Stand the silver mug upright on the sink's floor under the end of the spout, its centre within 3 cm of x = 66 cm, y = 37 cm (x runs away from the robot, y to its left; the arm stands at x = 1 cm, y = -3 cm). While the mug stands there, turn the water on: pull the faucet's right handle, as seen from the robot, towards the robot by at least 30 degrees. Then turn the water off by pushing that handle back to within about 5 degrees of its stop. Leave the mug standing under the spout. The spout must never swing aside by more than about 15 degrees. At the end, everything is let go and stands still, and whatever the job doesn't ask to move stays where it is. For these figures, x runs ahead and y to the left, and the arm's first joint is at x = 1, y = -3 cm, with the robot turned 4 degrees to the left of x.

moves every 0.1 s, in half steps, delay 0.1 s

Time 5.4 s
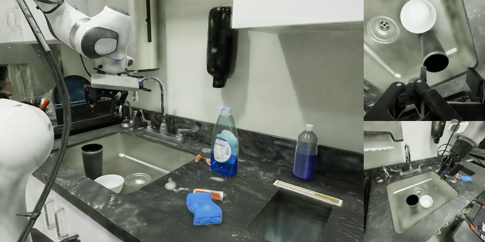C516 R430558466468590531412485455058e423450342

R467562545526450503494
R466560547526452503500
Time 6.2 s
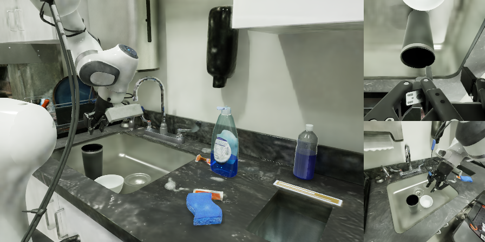C516 R419578475451582531443497418045e426455364

R463544544511480504500
R462540542511484504500
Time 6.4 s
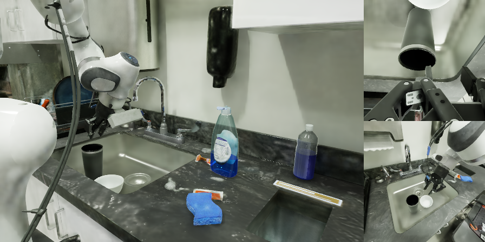C516 R417582477450581530447499415045e426457369

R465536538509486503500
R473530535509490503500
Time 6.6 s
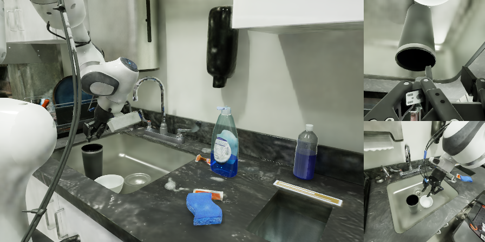C516 R414585479448580529450500413045e426458372

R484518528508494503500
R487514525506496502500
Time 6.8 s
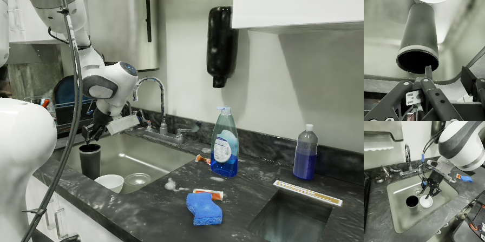C516 R412588480447579529452500412045e426459374

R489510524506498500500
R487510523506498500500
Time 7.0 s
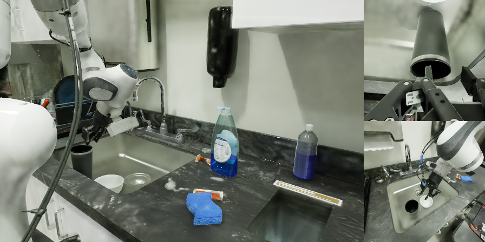C516 R411589481446579529453500412045e426460376

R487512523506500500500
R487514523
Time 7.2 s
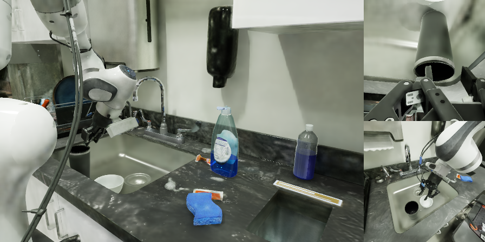C516 R411590481446579529453500412045e426461377

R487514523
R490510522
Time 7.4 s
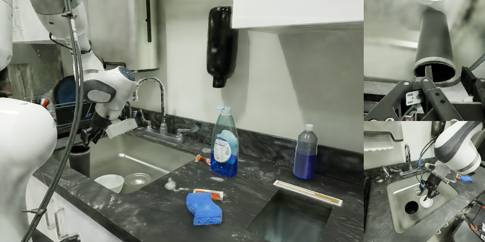C516 R410591482446579529453500412045e426461378

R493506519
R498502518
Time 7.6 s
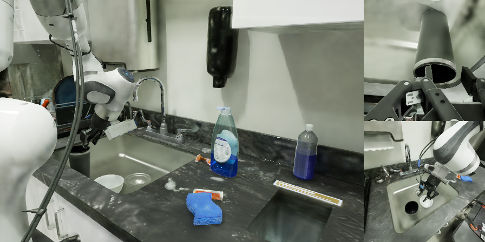C516 R409592482446579529453500412045e425462378

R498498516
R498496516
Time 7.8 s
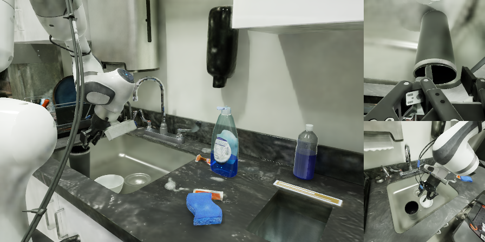C516 R409592482446579529453500412045e425462379

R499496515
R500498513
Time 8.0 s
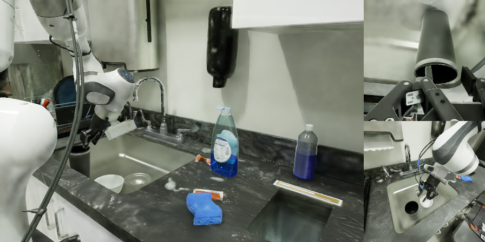C516 R409592483446579530452501412045e425462379

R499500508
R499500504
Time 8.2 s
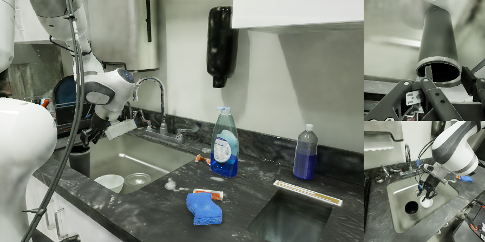C516 R409591484446579531453502412045e425462379

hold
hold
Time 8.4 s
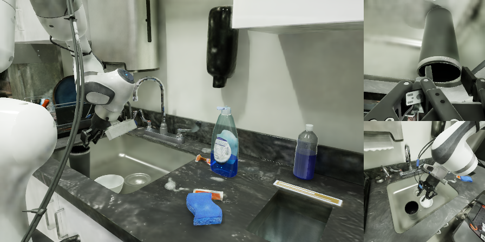C516 R409592484446579531453502412045e425462379

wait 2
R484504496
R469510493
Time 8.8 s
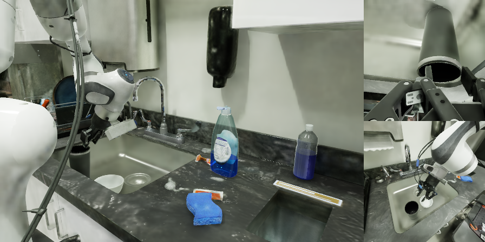C516 R409592484446578531453502412045e425462379

R441518487497500501500
R422526480
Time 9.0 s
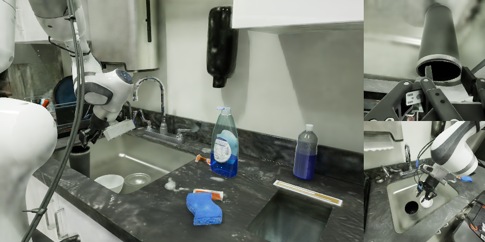C516 R405592484446578531452502412045e424462380

R428526476
R437534481
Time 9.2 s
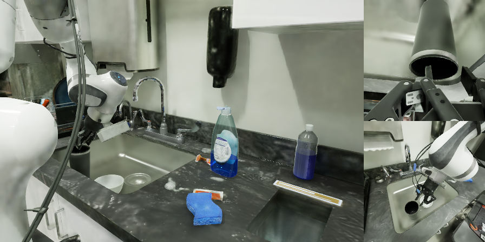C516 R398594484446578531452501412045e423463381

R451538489
R462540495
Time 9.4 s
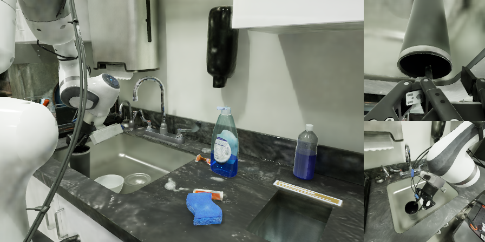C516 R394596483446578530452501412045e421464382

R477532498
R483528507
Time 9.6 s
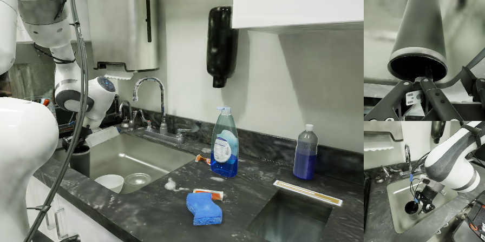C516 R391599482446579530453501412045e421465384

R487524512
R489522513
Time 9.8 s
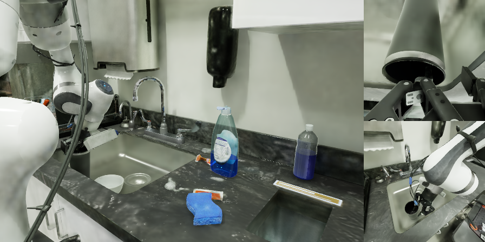C516 R390601482446579530452501412045e420466385

R489520513
R488520510
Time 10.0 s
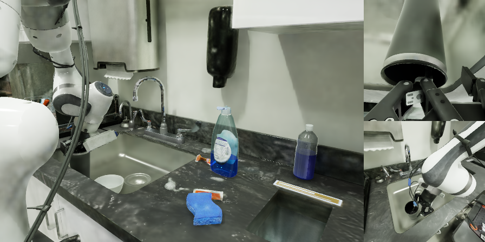C516 R389603483446579530452501412045e420467386

R490516509
R490514509
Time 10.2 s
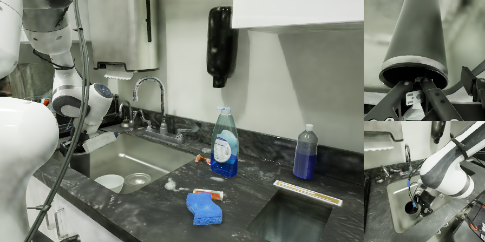C516 R388604484446579530452501412045e420468387

R490514509
R492512510
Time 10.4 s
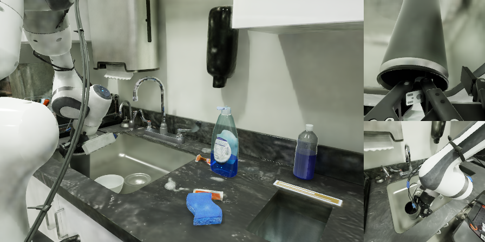C516 R387605484446579530452501412045e420469388

R495508507
R498504506
